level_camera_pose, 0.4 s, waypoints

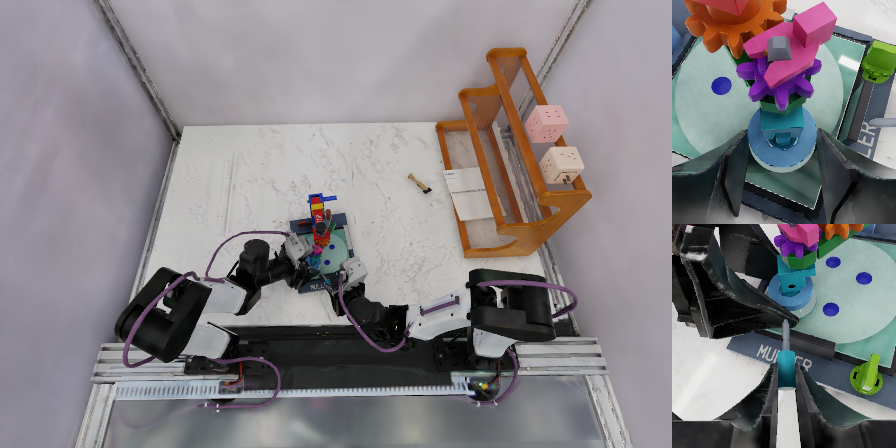R -22 876 329, -56 27 78, 83 16 53, 11. L -77 914 403, 80 37 48, 51 0 -86, 47. Camera 953, -1 87 50, 100 1 0
R494719332444527578583516553011 L481729351580537548551500414047

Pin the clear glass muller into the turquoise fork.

R494719332444527578583516553000 L481729351580538547551500414002
